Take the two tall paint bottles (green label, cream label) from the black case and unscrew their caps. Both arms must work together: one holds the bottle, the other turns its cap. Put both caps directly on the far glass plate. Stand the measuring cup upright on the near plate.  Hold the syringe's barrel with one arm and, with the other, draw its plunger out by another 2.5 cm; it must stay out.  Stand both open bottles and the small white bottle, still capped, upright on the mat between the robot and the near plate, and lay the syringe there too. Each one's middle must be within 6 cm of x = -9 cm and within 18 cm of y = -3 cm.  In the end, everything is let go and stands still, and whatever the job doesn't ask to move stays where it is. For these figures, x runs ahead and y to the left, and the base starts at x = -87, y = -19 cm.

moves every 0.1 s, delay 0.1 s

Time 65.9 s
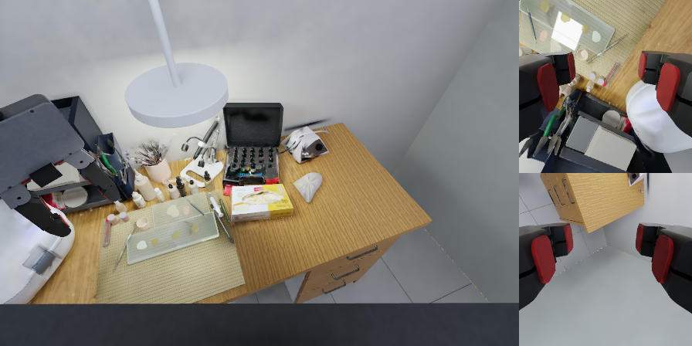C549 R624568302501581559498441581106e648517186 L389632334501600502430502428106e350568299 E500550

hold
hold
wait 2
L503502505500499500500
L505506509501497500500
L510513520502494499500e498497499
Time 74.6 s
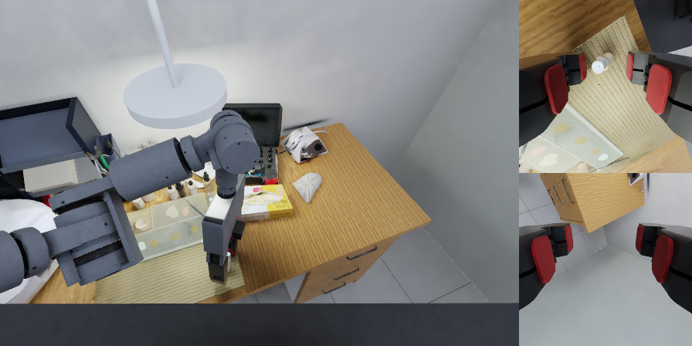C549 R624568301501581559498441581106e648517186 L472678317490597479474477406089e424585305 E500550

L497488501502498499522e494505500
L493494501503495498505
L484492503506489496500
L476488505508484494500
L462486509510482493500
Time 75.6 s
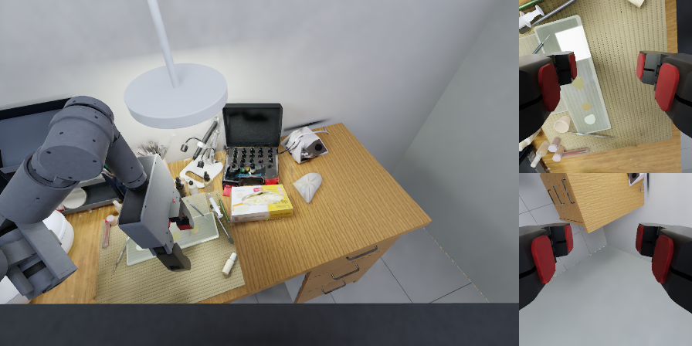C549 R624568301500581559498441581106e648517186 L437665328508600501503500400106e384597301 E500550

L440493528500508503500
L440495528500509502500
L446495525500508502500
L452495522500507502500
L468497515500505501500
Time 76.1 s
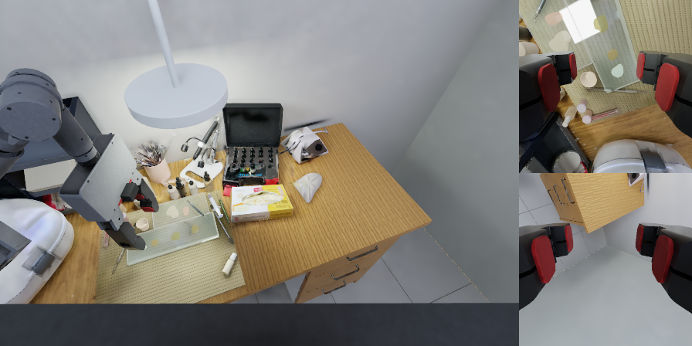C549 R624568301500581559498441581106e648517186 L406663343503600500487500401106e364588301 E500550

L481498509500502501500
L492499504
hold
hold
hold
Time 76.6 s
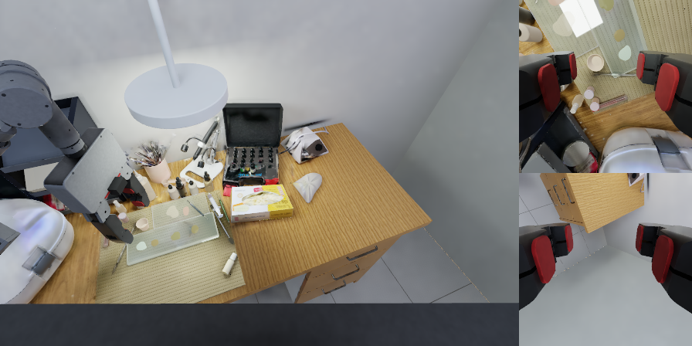C549 R624568301500581559498441581106e648517186 L402663345503600499485500401101e361586300 E500550

L499506505500502501492
L497513510500504501492
L496518512500504501485
L496520513501503501491
L497521509501502500496
L498520506500502500482
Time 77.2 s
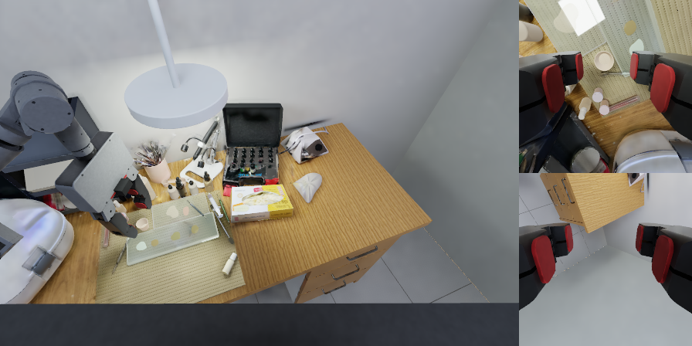C549 R624568301500581559498441581106e648517186 L401672350502600500479500402061e361587299 E500550

L499518503500501500495
L500517501
L500515500500500500515
L500512500500500500495
L500509500
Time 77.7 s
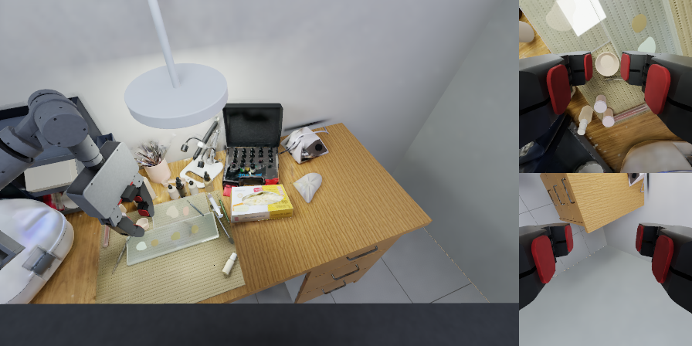C549 R624568301500581559498441581106e648517186 L401680351502600500478501402047e361590298 E500550

L500507500
L500504500500500501463
L500501499500500500460
L500500500500500500489
L500500500499500500506
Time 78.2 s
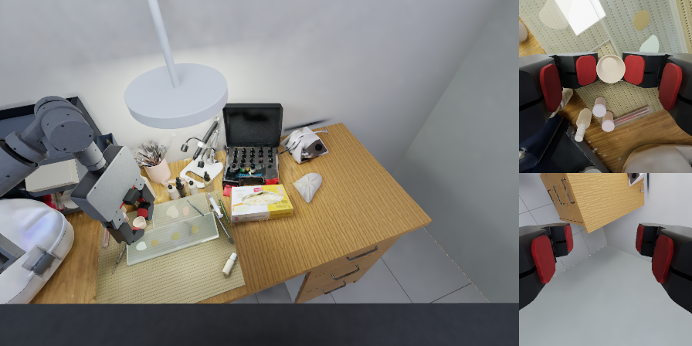C549 R624568301500581559498441581106e648517186 L401682350501600500478500402020e361591297 E500550

hold
hold
L500500500500500500506
L500500500500500500506
hold
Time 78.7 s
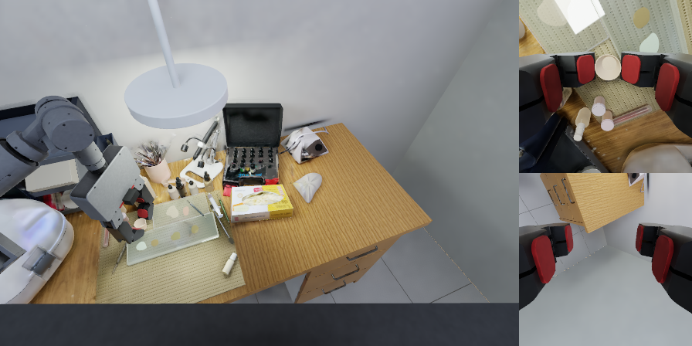C549 R624568301500581559498441581106e648517186 L400682351501600499478499402013e361591297 E500550

L500500500500500500506
L500500500500500500506
L500499500500500500506
L500499500500500500506
L500499500500500500506
L500498500500500500506
L500497500500500500506
L500494500500500500506
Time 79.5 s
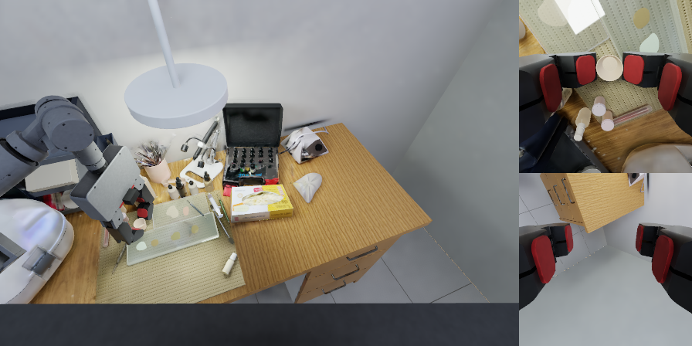C549 R624568301500581559498441581106e648517186 L400682351501600499478500402008e361591298 E500550

L500491500500500500506
L500483500500500500506
L500477500500500500506
L500482500500500500506
L500488500500500500506
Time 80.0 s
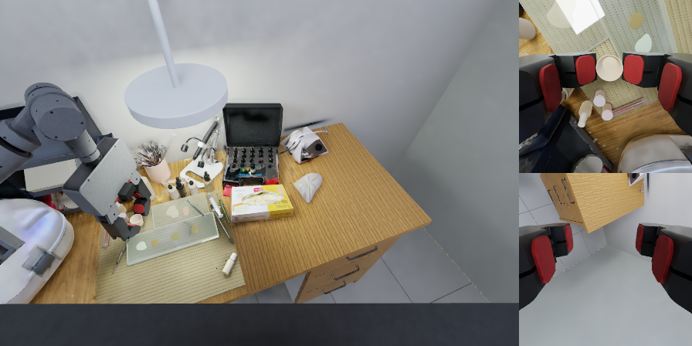C549 R624568301500581559498441581106e648517186 L400674351501600499478499402008e361588299 E500550

L500493500500500500506
L500498500500500500506
L500500500500500500506
L500499500500500500506
L505499497500499500506
L511500495500498500506
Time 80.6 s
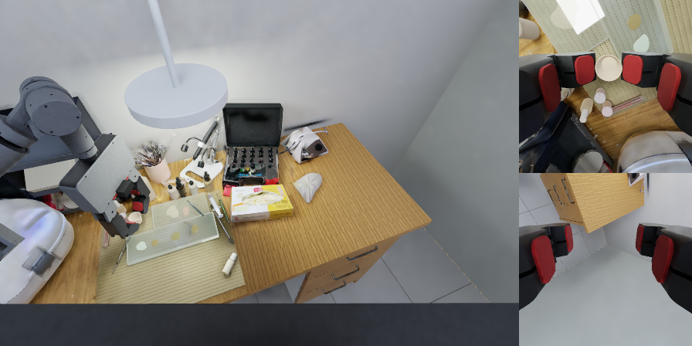C549 R624568301500581559498441581106e648517186 L401672350501600500479500402008e363588300 E500550

L525501488500496501506
L536501482500494501506
L542503479500493500506
L544506478500492501506
L529514485500495501506
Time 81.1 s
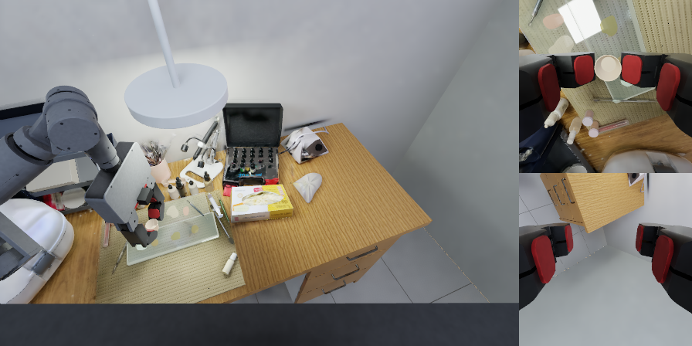C549 R624568301500581559498441581106e648517185 L420674341500600500491500400008e371593301 E500550

L514519493500498500506
L504518498500499500506
L501515499500500500506
L500508500500500500506
L500501500500500500506
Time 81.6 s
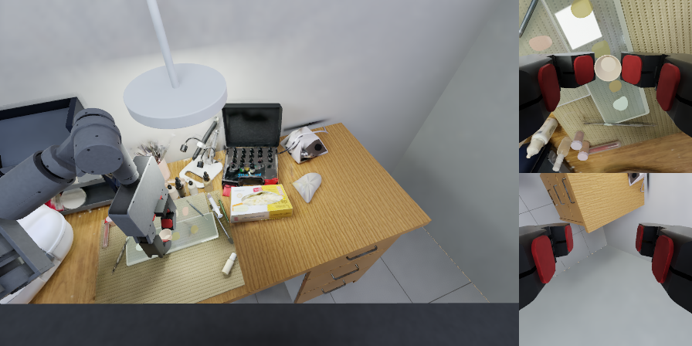C549 R624568301500581559498441581106e648517186 L424682339500600500492500400008e375597300 E500550

L500499500500500500506
L500500500500500500506
L500500500500500500506
L500500500500500500506
L500499500500500500540
L500499500500500500540
L500496500500500500540
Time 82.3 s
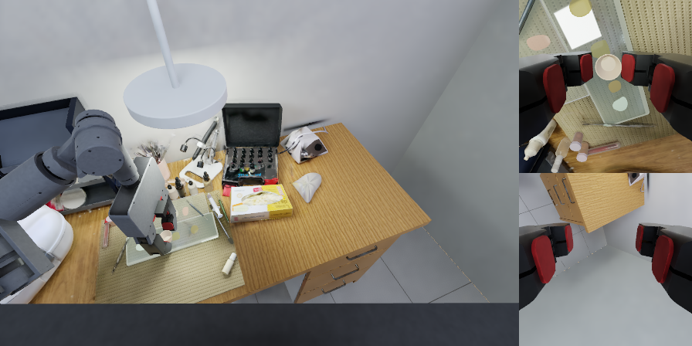C549 R624568301500581559498441581106e648517186 L424682339500600500492500400049e375597300 E500550

L500492500500500500540
L500488500500500500537
L500485500500500500526
L505473498500497500507
L511463495500493500500e516489511
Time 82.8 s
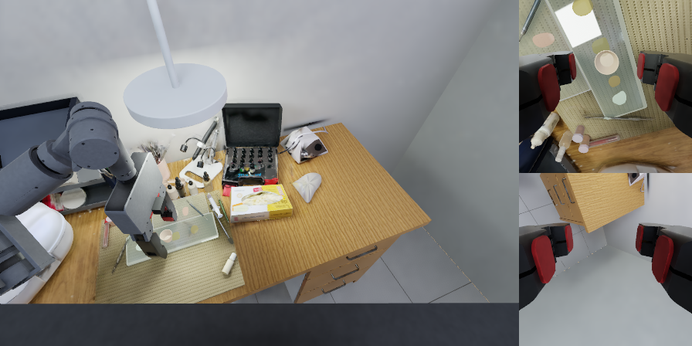C549 R624568301500581559498441581106e648517186 L424674339499600499494499400106e379596302 E500550

L532473486501480500500e531499508
L550486477501468499500
L557493473501465498500
L556496474501464499500
L557497474500464499500e549502497
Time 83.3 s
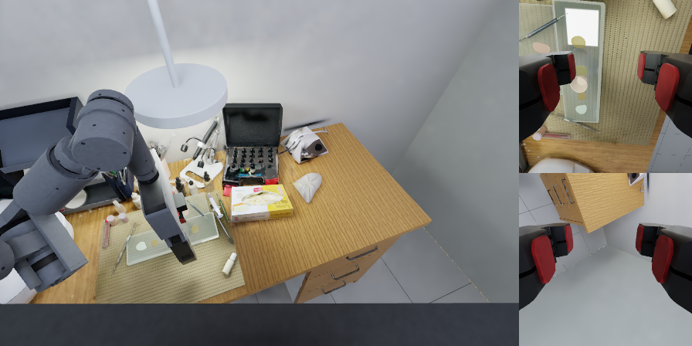C549 R624568301500581559498441581106e648517186 L452665327502600502554501416106e401597303 E500550

L557497474500464499500e545496497
L550497476501468499500
L544496480501473499500
L529498486500482499500e520491500
L518498492500489500500e505488506
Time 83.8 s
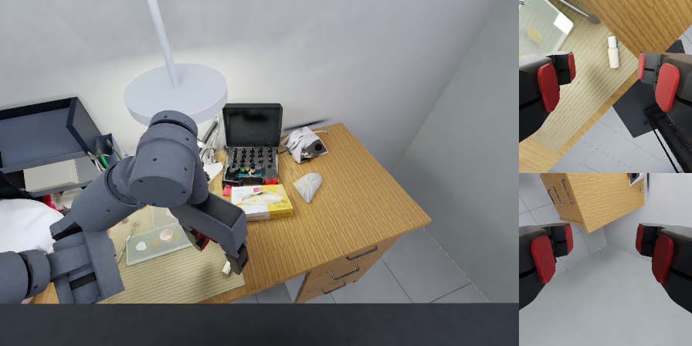C549 R624568301501581559498441581106e648517185 L473664316502600503587500451106e419597300 E500550

L507499497500495500500
L502499499
hold
hold
hold
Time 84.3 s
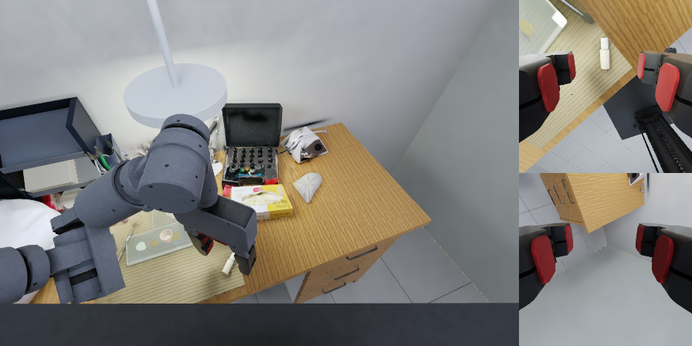C549 R624568301500581559498441581106e648517186 L474665316502600503589500454096e419596301 E500550

L498509501500500500484
L496518502500500501484
L497522501500500501485
L500522501500500500491e490509497
L500522501500500500505e491510496
L500522501500500500485
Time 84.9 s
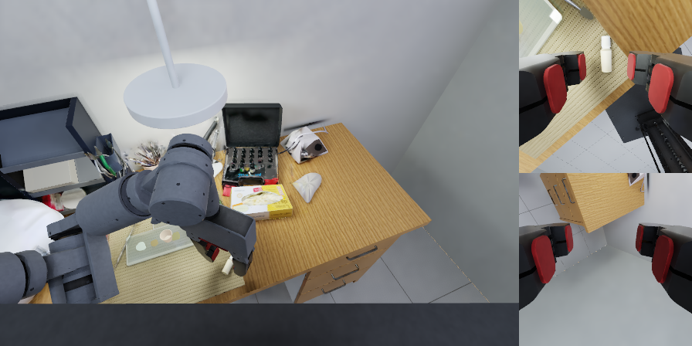C549 R624568301500581559498441581106e648517186 L474676316501600503589500454053e416600299 E500550

L500519501500500500494
L500516500
L500512500500500500496e502513489
L500510500500500500489e504513488
L501507500
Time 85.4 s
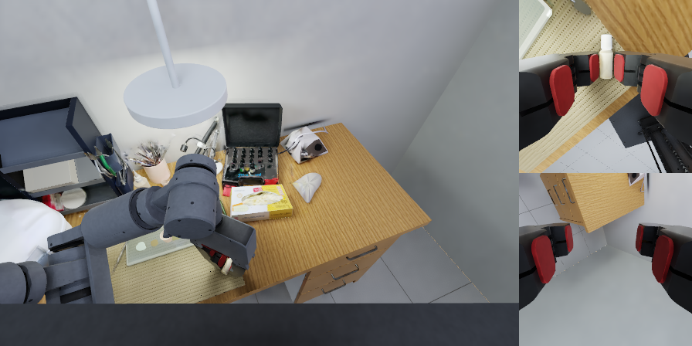C549 R624568301500581559498441581106e648517186 L474683316501600503588501453030e415604297 E500550

L501505500500500500505
L501503500500500499491
L501503501500500499510e503507492
L500502500500500500469e505508491
L500500500500500500475 B500500500
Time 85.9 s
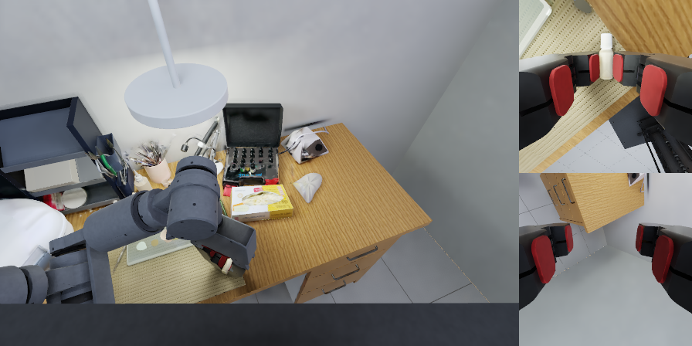C549 R624568301500581559498441581106e648517186 L474684317501600503588501453009e416606295 E500550

L500500500500500500494
L499502501
hold
hold
hold
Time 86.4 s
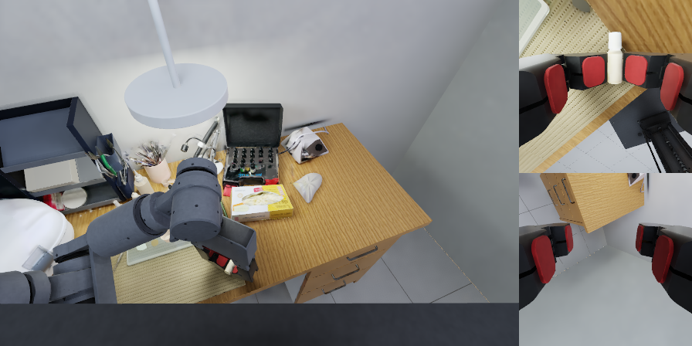C549 R624568301500581559498441581106e648517186 L474684317501600504588501453002e418606294 E500550

L500493500
L500487500
L499475504501504500498
L498464508501507499498
L496465518503515498498
L494469525504522497498
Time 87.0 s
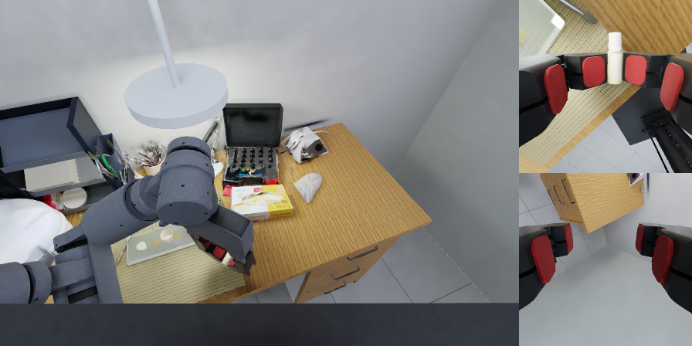C549 R624568301500581559498441581106e648517186 L472669322504600506579501439002e417600299 E500550

L495478520503517498498e479480519
L496486513502510499498e483484514
L499493505501505499498
L500498501
hold
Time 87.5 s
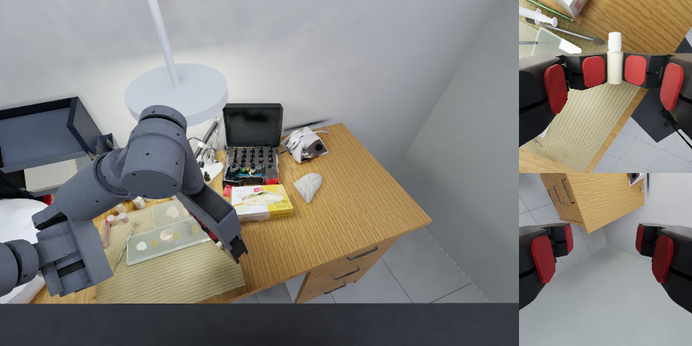C549 R624568301500581559498441581106e648517186 L471664327506599508570501429002e410595304 E500550

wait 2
L499502502501504499498
L499503503502508497498
L498507507503516495498
L497511510504523493498
L496512510505524492498
